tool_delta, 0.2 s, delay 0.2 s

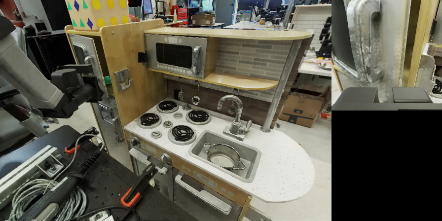R -293 308 631, 13 12 98, 99 0 -13, 0. Camera 580, -2 54 84, 100 4 0

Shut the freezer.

R518513521502504500500
